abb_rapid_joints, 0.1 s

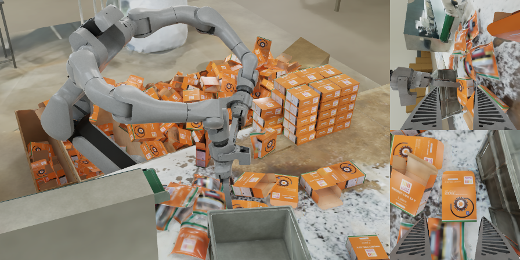R joints 41 -43 -100 -74 135 -64 -41, 591 -214 107, 17 5 -98, 23 -97 -1, 119. L joints -47 42 131 -73 23 -49 23, 530 -22 184, 6 -89 -46, -8 45 -89, 80. Camera 908 -1462 1270, -28 78 -56, 94 34 0
T_ROB_R: MoveAbsJ [41.1,-43.5,-100.2,-74.2,135.1,-64.2,-41.3], vmax, fine, tool0;
T_ROB_R: g_MoveTo 118.9;
T_ROB_L: MoveAbsJ [-47.0,41.7,130.5,-73.4,23.4,-48.8,23.0], vmax, fine, tool0;
T_ROB_L: g_MoveTo 79.7;

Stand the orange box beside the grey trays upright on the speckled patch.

T_ROB_R: MoveAbsJ [42.8,-43.4,-101.7,-74.1,135.2,-64.0,-40.1], vmax, fine, tool0;
T_ROB_R: g_MoveTo 120.0;
T_ROB_L: MoveAbsJ [-46.0,40.3,129.9,-71.5,25.3,-49.9,25.2], vmax, fine, tool0;
T_ROB_L: g_MoveTo 81.2;
